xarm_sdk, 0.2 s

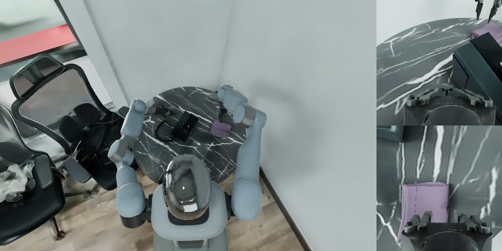R 618 -248 66, -3 -5 -100, 89 -47 0, 41. L 685 73 60, 20 -74 -64, -96 -27 1, 0. Camera -113 -6 1377, 47 0 -88, -3 -100 -1
right.set_servo_cartesian([618.3, -248.1, 65.6, -179.9, 3.5, 62.3])
right.set_gripper_position(340)
left.set_servo_cartesian([684.5, 73.3, 60.1, 179.5, -50.1, -74.0])
left.set_gripper_position(0)

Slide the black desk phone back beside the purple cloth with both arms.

right.set_servo_cartesian([613.9, -242.1, 91.4, -182.1, -1.7, 57.3])
right.set_gripper_position(342)
